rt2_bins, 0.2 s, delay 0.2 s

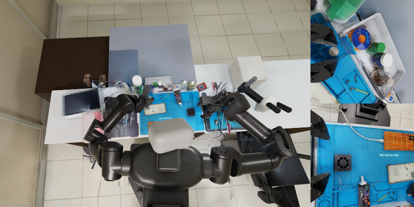R 346 -251 124, -4 34 -94, 99 11 0, 71. L 474 96 17, 54 -26 -80, -43 -90 0, 28. Camera 13 52 1230, 32 0 -95, 3 -100 1

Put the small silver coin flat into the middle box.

0 128 128 128 128 128 128 59 133 128 151 128 128 128 244
